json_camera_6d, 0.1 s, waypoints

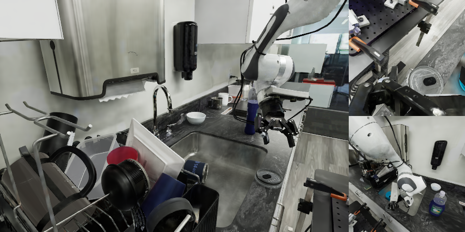R 358 101 676, -5 86 -50, -99 -12 -11, 88. Camera 447, -1 -94 -33
{"arm": {"position": [0.358, 0.101, 0.676], "rotation": [0.156, -0.490, -0.858, -0.986, -0.124, -0.108], "gripper": 0.088}}

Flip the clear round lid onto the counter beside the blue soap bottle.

{"arm": {"position": [0.361, 0.129, 0.712], "rotation": [-0.016, -0.646, -0.763, -0.971, -0.173, 0.167], "gripper": 0.088}}
